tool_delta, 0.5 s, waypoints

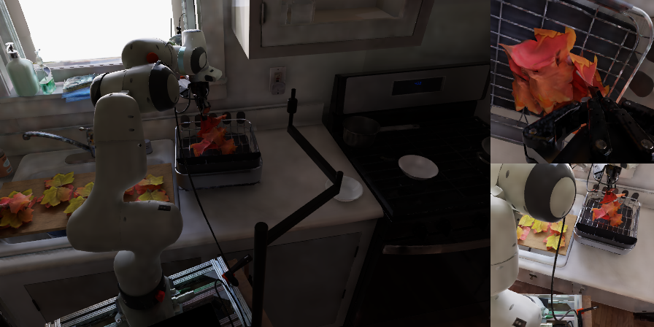R -160 761 1279, 6 100 -3, -44 6 89, 2. Camera 936, 0 61 79, 100 -1 0

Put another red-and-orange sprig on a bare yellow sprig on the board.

R506492488500500499498
